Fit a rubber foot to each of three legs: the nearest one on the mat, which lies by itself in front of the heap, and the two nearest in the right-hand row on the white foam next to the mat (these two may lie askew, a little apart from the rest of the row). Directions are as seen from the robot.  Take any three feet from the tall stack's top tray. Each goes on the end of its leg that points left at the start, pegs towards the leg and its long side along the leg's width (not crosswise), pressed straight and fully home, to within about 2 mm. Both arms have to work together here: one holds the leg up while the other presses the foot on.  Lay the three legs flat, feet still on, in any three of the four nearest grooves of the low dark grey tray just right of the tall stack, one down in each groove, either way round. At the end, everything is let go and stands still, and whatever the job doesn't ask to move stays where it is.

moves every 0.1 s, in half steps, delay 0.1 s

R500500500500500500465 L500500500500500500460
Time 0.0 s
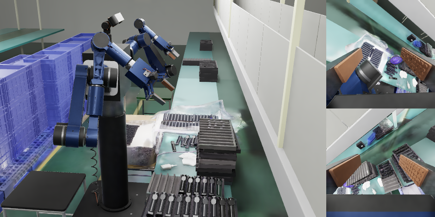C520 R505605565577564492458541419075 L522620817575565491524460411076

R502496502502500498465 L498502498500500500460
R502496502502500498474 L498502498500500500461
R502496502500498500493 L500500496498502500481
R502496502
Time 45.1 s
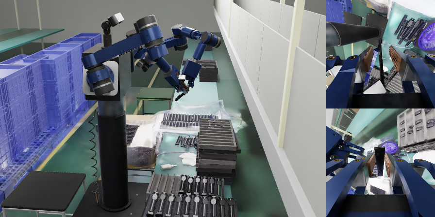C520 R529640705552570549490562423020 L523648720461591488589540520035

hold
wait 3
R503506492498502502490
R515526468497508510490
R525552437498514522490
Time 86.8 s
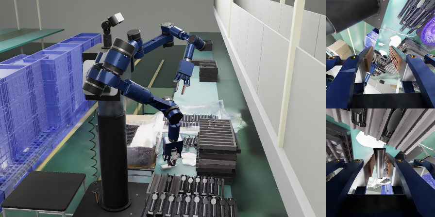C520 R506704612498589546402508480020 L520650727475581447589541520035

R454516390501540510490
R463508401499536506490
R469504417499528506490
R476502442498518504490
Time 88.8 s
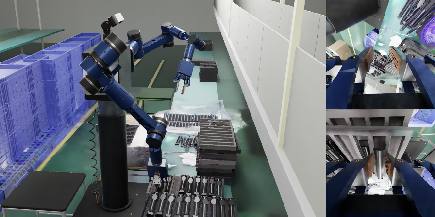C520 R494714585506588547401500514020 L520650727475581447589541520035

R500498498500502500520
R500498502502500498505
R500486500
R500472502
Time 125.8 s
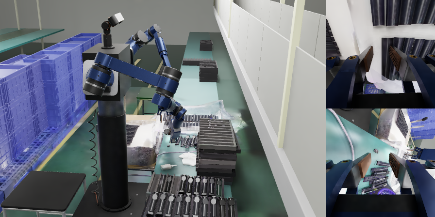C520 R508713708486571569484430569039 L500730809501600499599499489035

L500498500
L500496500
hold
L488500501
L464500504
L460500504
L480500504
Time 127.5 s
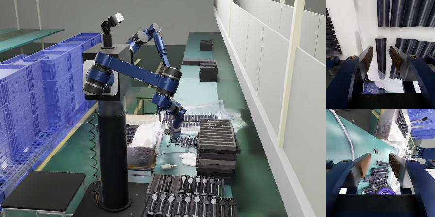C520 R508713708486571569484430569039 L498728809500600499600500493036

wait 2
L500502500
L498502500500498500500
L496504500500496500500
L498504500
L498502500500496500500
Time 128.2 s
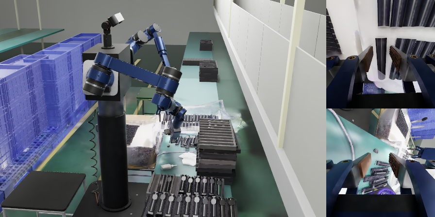C520 R508713708486571569484430569039 L498729809500600499600500494036

L498504498
L498504498
L498504498
L500504498
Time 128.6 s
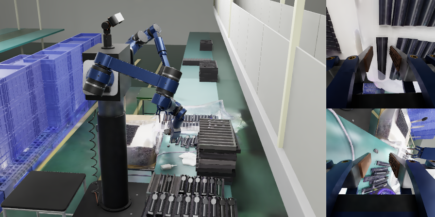C520 R508713708486571569484430569039 L498729809500600499600500495036

L500504500
L500504500
L500504500
L500504500
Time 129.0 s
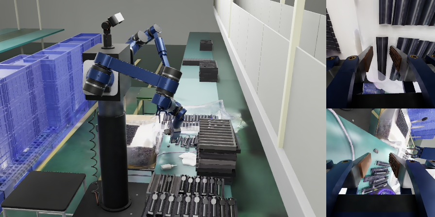C520 R508713708486571569484430569039 L498730808500600499600500495036

L500504500
hold
L500504500
hold
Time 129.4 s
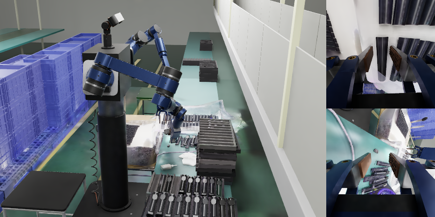C520 R508713708486571569484430569039 L498731808500600499600500495036

hold
L500502500
L500504500
hold
hold
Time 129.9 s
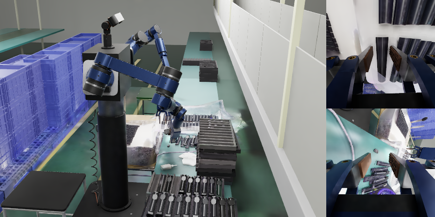C520 R508713708486571569484430569039 L498731808500600499600500495036

L500502500
L500504500
L500500500
hold
L500500500
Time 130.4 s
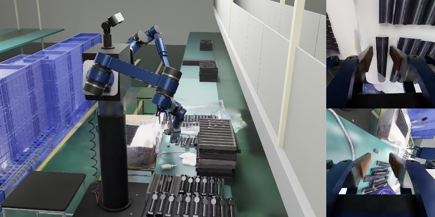C520 R508713708486571569484430569039 L498731808500600499600500496037

L500498500
L500496502
hold
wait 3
L500496500500500500464
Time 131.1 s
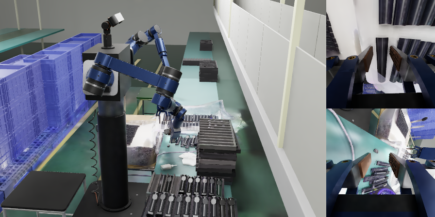C520 R508713708486571569484430569039 L498731809500600499600500496036

L500494500500500500464
L500498498500500500477
L500500500500500500481
L500500500500500500481
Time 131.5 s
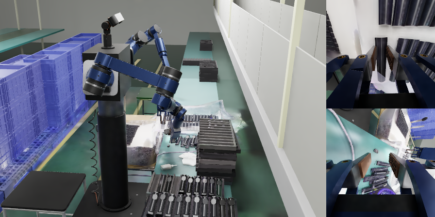C520 R508713708486571569484430569039 L498731809500600499600500496020

L500500500500500500481
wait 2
L500458500
L500416500
L504446502
L504486504
L500500500
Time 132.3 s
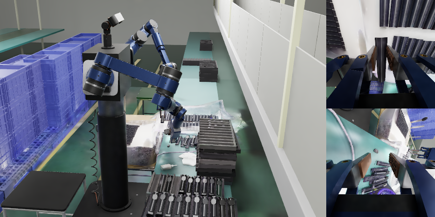C520 R508713708486571569484430569039 L497720808500600499600500495020

hold
R502486502500494496500
R507452505500478482500
R511410507502458464500
R509378505501444450500
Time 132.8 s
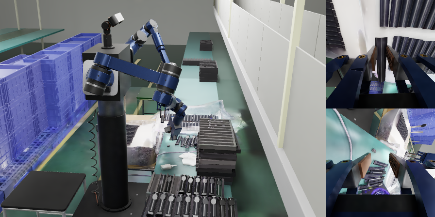C520 R508706708484573567469432566039 L497720808500600499600500495020

R504362500498436440500
R497360490497430436500
R490370483495430438500
R486390479492440447500
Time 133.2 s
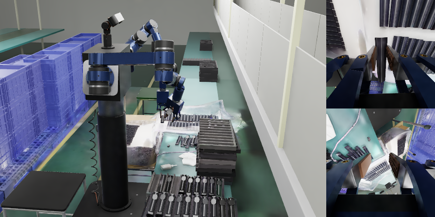C520 R507679706486580558416459537039 L497720808500600499600500495020

R488418481494454458500
R495450488495472474500
R500480496499492490500
R500496500
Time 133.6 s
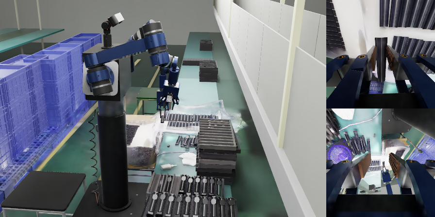C520 R505664703492586551402484511039 L497720808500600499600500495020

hold
hold
hold
L507500493
L521498472498498500490
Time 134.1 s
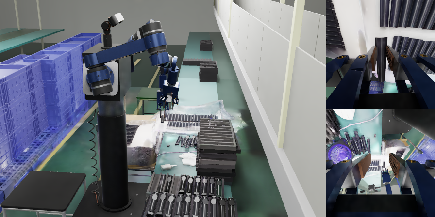C520 R505664703492586551402485510039 L498720808500600499600500495020

L538496442494496503490
L555490412492494505490
L564476385492494505490
L565460356490498505490
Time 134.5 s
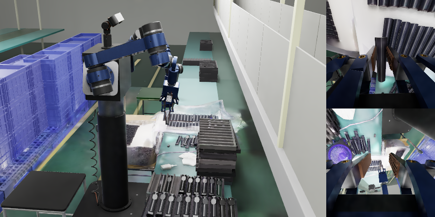C520 R505664703492586551402485510039 L506718794497600496600503500020

L558444343491500507490
L545424332493504507490
L526406332497508506490
L505394339501510508490
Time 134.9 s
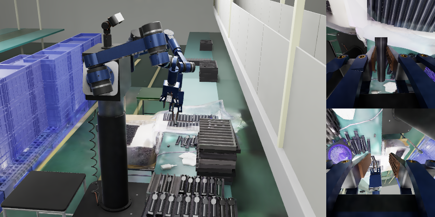C520 R505664703492586551402485510039 L517705762491599492600509501020

L486390353503512506490
L472394372504512504490
L457406398508514503490
L458420422508512501490
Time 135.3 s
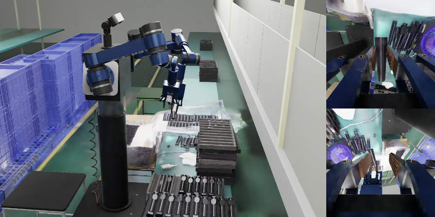C520 R505664703492586551402485510039 L512682733485599496599515494020

L462442444506510499490
L475468471504506500490
L491488489
hold
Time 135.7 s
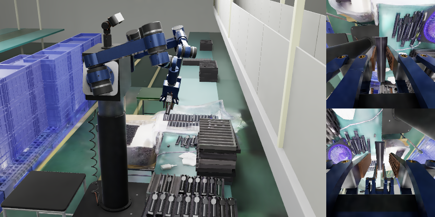C520 R505664703492586551402485510039 L506672723485599501598515489020

hold
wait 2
R498516502
R495546509
R491552511
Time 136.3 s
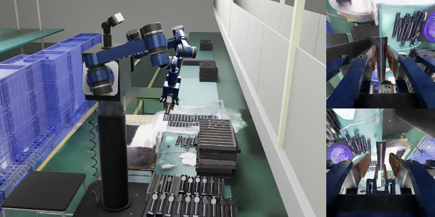C520 R505666703493586551402485511039 L506672723485599501598516489020

R494526505
R496506500
hold
hold
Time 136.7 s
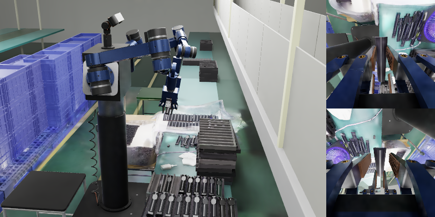C520 R503671704492586551402485510039 L506672723485599501598516489020

hold
R500500500500500502462
R500500500500500502462
R500500500500500500474
R500500500500500500482
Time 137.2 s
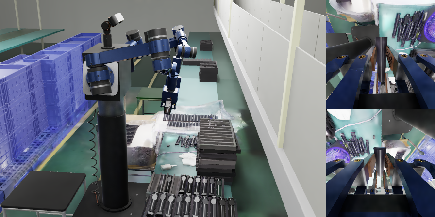C520 R503671704492586551402484511020 L506672723485599501598516489020

R500500500500500500481
R500500500500500500481
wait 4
L500500500500500500514
L500500500500500500509
L502498500500500500508
hold
